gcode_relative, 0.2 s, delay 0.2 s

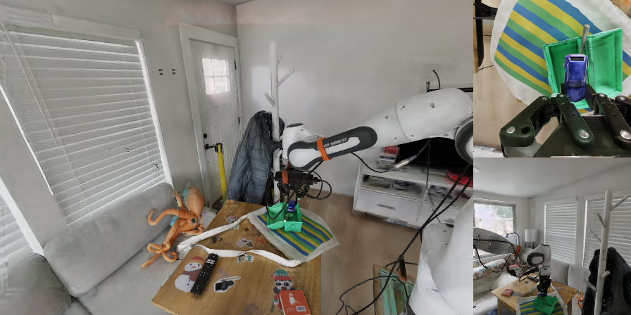R 459 -164 121, 0 0 -100, 99 16 0, 31. Camera 269 571 632, 50 -79 -36, -86 -51 -7

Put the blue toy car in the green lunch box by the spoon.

G91 G1 X-0.3 Y-0.4 Z-22.0 A0.0 B0.0 C0.0 S0.4
